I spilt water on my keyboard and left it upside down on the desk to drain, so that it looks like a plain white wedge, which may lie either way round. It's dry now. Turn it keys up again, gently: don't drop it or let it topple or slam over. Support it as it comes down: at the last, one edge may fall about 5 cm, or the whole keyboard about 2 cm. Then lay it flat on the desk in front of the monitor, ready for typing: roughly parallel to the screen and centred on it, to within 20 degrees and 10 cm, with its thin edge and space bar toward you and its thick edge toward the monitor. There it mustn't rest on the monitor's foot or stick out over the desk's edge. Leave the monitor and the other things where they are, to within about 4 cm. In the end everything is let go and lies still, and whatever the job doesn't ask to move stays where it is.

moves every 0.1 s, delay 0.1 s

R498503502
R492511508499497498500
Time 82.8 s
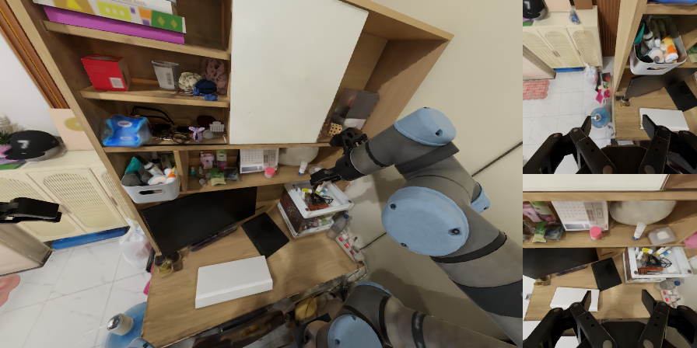C539 R564586353486587548595499530087 L391589296488589544595498531087

R484524517498493496500
R474541527497488494500
R464560536496483492500
R457580542495478490500
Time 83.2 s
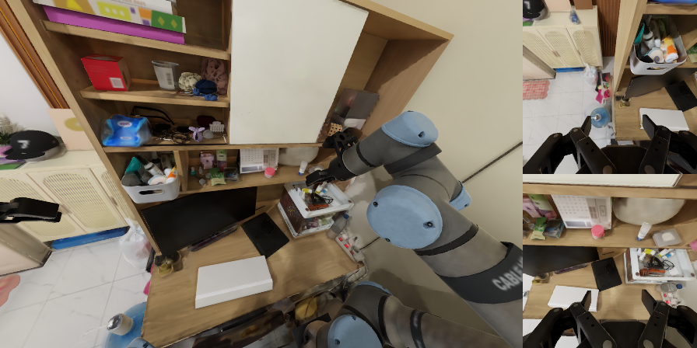C539 R561591356486588546594497535087 L391589296488589544595498531087

R452600545495474489500
R451620544494470487500
R463597532495476490500
R465610527494474490500
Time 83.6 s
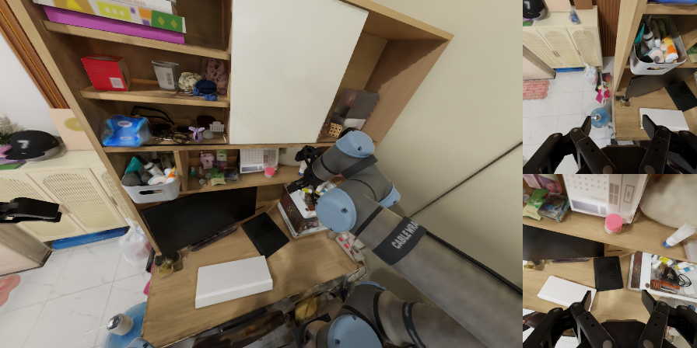C539 R550613367485591539584491553087 L391589296488589544595498531087

R469622519494471490500
R477599513495476492500
R480615506494472491500
R485627497493469491500
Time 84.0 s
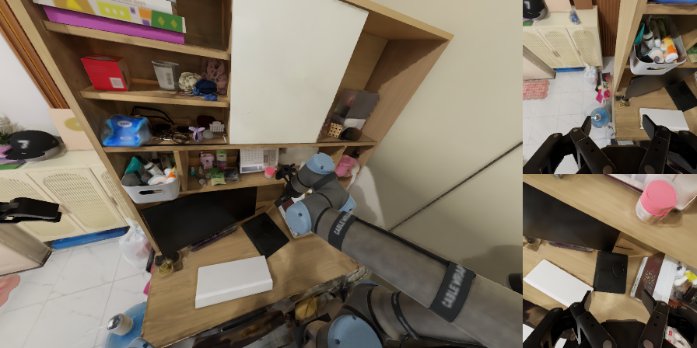C539 R542639372485594531569487571087 L391589296488589544595498531087

R490603495495475493500
R494616485494471493500
R501622474493468493500
R503598476495474495500
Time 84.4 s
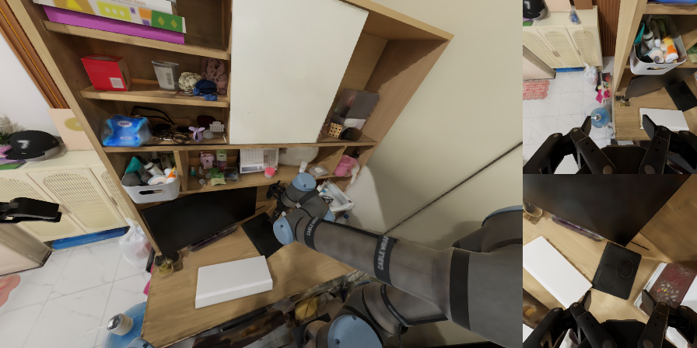C539 R539666371485596523550487586087 L391589296488589544595498531087

R508604465494471495500
R514605455494469495500
R520608444493466496500
R525605435492465496500
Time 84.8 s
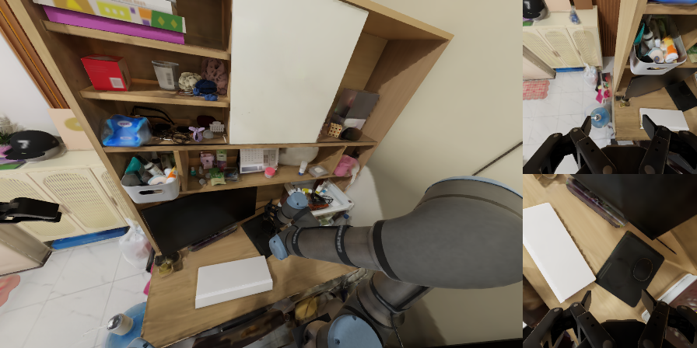C539 R541692364485598515527490596087 L391589296488589544595498531087

R529595431492466497500
R530581430493468498500
R529566434494471499500
R526551441495475500500
